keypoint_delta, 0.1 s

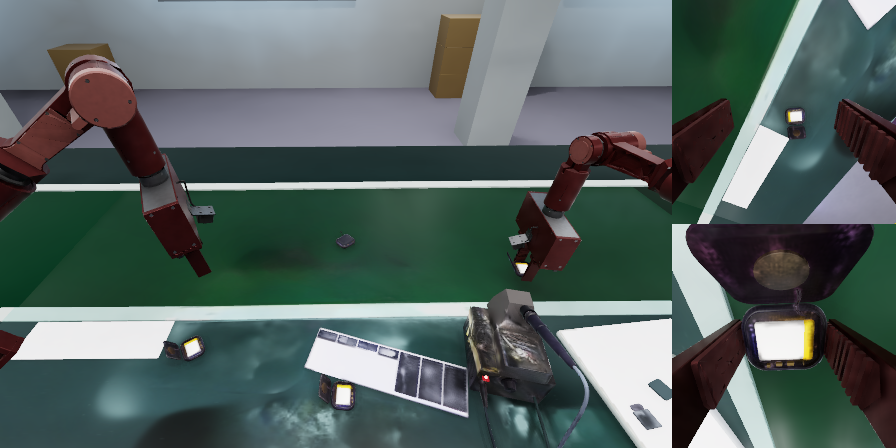R 439 551 520, 0 100 0, 13 0 99, 49. L -245 396 407, 10 99 5, 47 0 -88, 70. Base. Camera 612, 0 63 78, 100 0 0

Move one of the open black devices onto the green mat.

R465476500504501542499501457 L500500500498500504502500496
